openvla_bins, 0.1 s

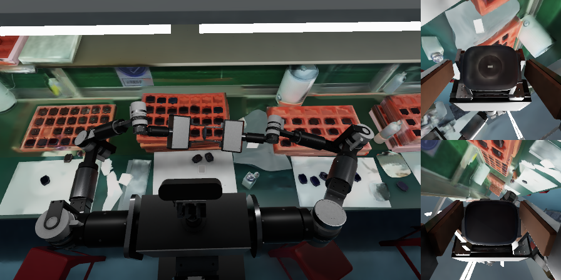R -15 -30 1119, -95 -10 30, -8 99 6, 52. L -39 -29 1101, 76 2 65, 8 -99 -6, 64. Camera 1271, 1 -49 -87

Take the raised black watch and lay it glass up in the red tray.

130 127 128 128 128 128 141 126 128 128 128 128 128 219
